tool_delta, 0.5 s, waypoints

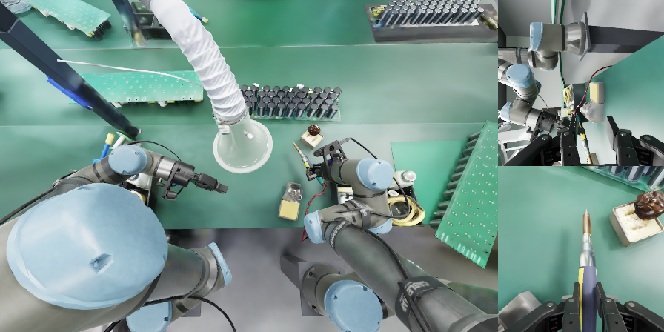R 244 742 256, -21 90 39, 89 1 45, 22. L -90 677 156, 91 31 -29, -30 95 9, 40. Camera 807, 0 94 34, 100 0 0

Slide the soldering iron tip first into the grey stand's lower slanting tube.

R445438409478470566478 L500500500500500500501
